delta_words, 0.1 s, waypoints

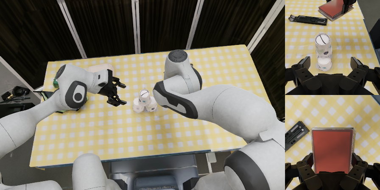R 122 914 479, 3 100 2, -66 4 -75, 75. L -112 898 481, 70 71 5, 7 0 -100, 85. Camera 1121, -2 88 47, 100 2 0

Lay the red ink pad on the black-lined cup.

R left 84 up 4 away 26 tipnear 1 cw 6 tipleft 2 close 25 L right 0 tipaway 0 open 1
